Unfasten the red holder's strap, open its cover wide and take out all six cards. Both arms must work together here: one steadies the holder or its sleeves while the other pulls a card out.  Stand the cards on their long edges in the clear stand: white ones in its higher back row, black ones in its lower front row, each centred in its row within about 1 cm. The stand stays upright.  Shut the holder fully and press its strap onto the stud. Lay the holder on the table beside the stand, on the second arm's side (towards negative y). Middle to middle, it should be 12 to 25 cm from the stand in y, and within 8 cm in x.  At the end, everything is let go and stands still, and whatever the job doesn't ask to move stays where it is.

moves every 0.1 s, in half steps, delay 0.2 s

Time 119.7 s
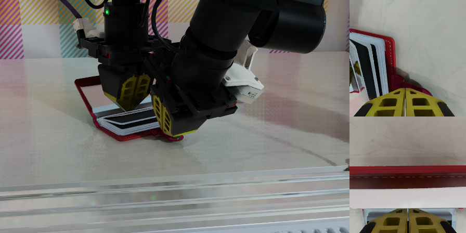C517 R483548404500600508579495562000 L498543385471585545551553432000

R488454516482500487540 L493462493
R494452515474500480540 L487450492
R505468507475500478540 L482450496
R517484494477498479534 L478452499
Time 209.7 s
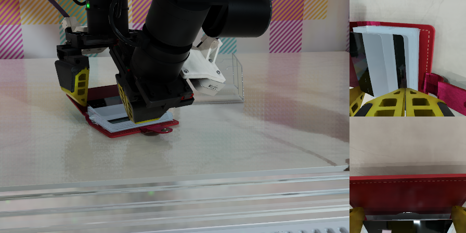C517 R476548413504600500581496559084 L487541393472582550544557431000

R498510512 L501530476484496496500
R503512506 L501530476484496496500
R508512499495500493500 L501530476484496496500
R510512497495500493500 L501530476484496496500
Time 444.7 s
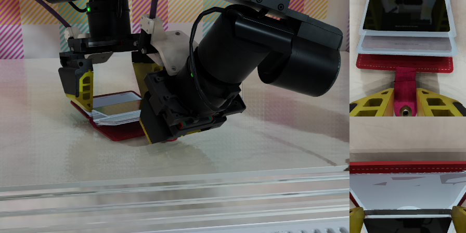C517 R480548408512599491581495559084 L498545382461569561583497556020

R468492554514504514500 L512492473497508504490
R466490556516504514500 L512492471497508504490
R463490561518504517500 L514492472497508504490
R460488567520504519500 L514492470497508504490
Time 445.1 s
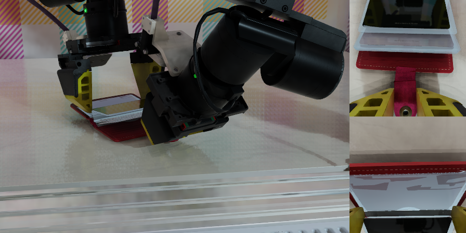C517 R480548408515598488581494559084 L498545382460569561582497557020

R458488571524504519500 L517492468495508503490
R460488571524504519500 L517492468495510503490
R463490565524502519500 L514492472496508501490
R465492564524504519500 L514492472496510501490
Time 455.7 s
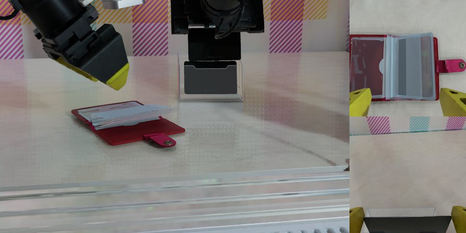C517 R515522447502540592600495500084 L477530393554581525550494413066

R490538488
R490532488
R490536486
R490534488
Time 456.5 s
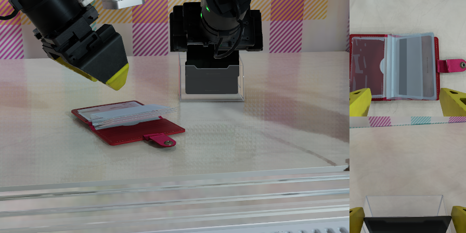C517 R515528445502541591600495500084 L477531393553581525550494414066

R493522491
R493520491
R493522491
R495522491
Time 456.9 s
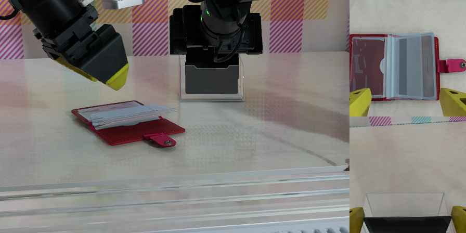C517 R515529445501541591600496500084 L477531393553581525550494414066

R497518494
R499510496
hold
hold
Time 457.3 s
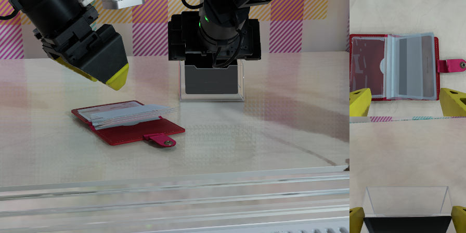C517 R514532444501542591600496501084 L477531393553581525550494414066

hold
hold
R500500500500500500514
R500500500500500500509
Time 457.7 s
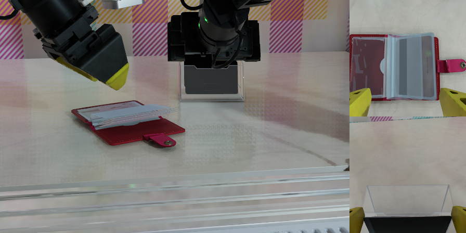C517 R514532444501542591600496501084 L477530393553581525550494413066

R500500500500500500506
hold
hold
hold
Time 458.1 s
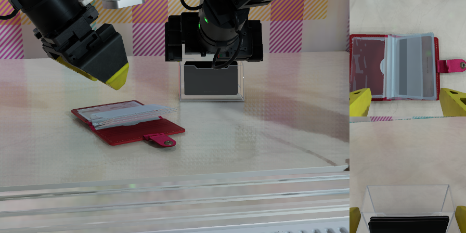C517 R514532444501542591600496501092 L477530393553581526550494414066

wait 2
R501480496
R501460492
R510426485
R517390480
R542376492492502503500
R562386503480502501500
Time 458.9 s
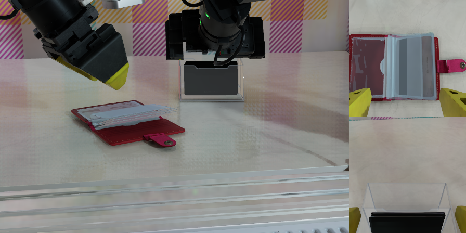C517 R515527442501543590600495501092 L477530393553581526550494414066

R569422512464500497500
R568456516452496493500
R540490500457492492500
R518504484467490493500
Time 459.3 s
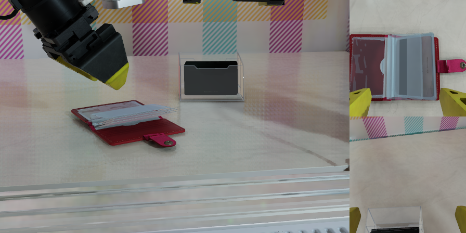C517 R523510446504548587600498497092 L477530393553581526550494414066

R505506477478488497500
R500496484488492502500
R497484492493494505500
R497480494495494505500
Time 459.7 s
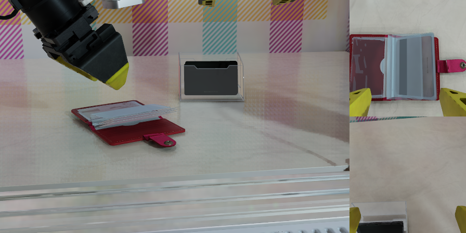C517 R526513445505559581600493499092 L477530393553581526550494414066

R497476495499496506500
R496476499501496506500
R498486502
R500496502
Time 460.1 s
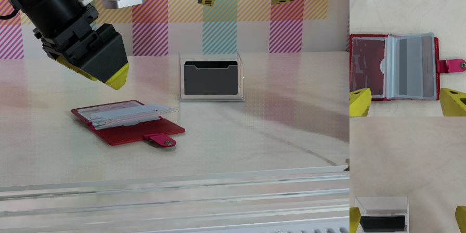C517 R526511443501560580600496502092 L477530393553581526550494414066

hold
R504502503
R504500503
hold
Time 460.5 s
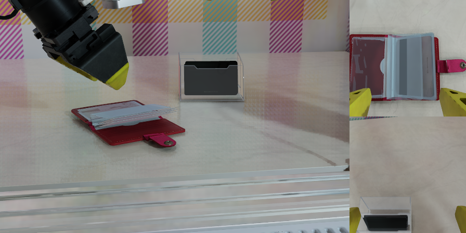C517 R525511443500561579600496502092 L477530393553581526550494414066

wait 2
L510504501486504502494
L522508505473506504494
L531514506461508505500
L531526496451510505500
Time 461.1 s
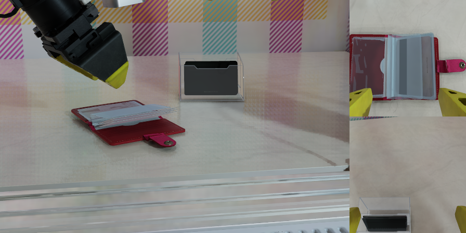C517 R525511443500561579600496502092 L478529394553581525550494414062

L525534481445512506500
L521532477445512506500
L516528472453510506500
L506530471463510505500
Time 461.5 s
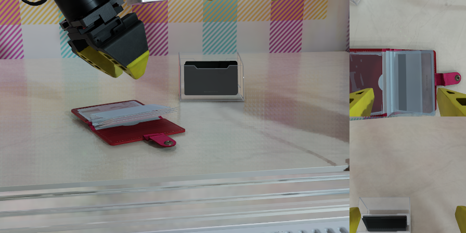C517 R525511443500561579600496502092 L484530399551586507548478415061

L500532470469510506500
L500534474475510505500
L503536480477510505500
L502536482477510505500
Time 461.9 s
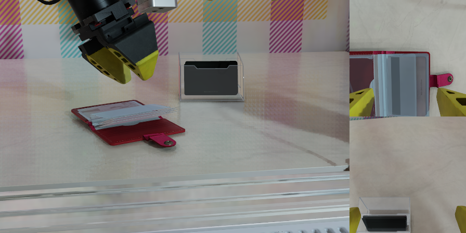C517 R525511443500561579600496502092 L486531399549587497547471417061

L504534484479510503500
L502528482482508501500
L499524480484508502500
L499520480486508500500
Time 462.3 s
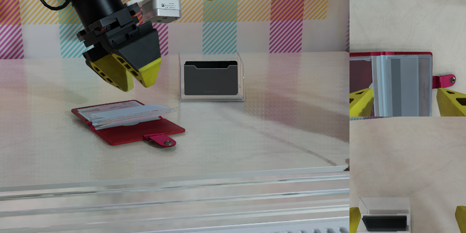C517 R525511443500561579600496502092 L486534399547588493547468417061

L501520482486506500500
L499522480486506500500
L499522480486506500500
L499518482488506500500
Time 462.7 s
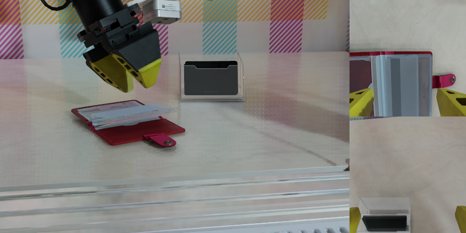C517 R525511443500561579600496502092 L487534399547588492546467418061

L500510488492504499500
L499502494
hold
hold
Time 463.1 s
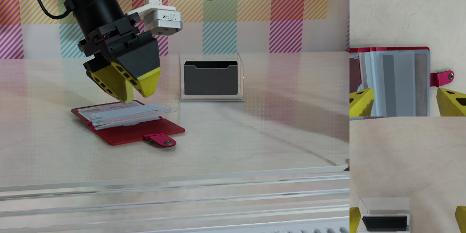C517 R525511443500561579600496502092 L486536397546587486544463418061

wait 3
L499506504
L497510506
L497514506
L499514506
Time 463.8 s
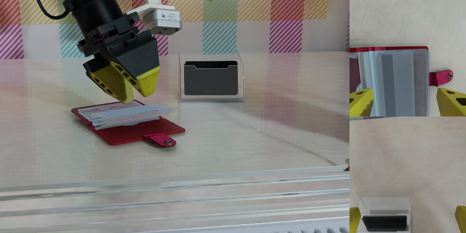C517 R525511443500561579600496502092 L486536397547587485544463418061

L501512506
L501512506
L501514508
L501514508
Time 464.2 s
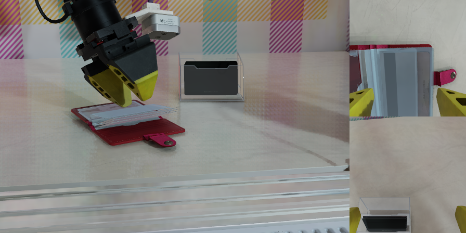C517 R525510443500561580600496502092 L486538397546587485545462419061

L501516510
L501516508
L501514506
L503514505
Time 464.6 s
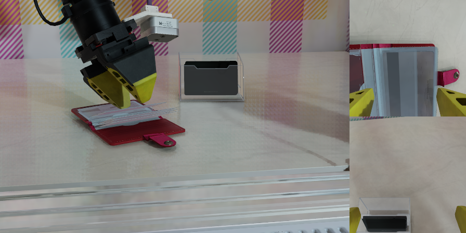C517 R525510443501560580600496502092 L485539398546587485545462419061

L504512503
L504512503
L502510502
L502510500
